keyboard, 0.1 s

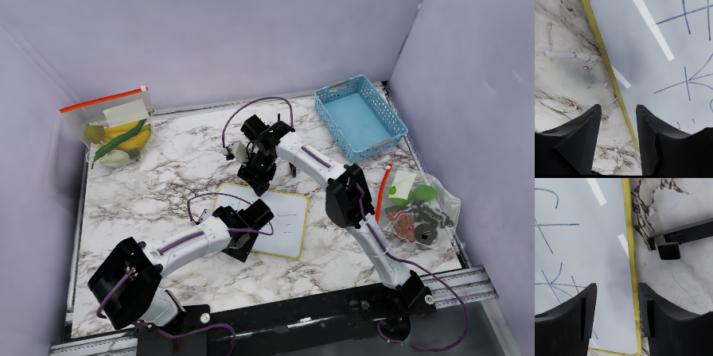R -35 933 475, -40 91 -12, 27 24 93, 45. L -72 927 280, -12 96 23, 43 -16 89, 40. Camera 971, -1 88 48, 100 1 0

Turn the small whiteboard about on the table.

R> d1 f3 s1 x1 L> f3
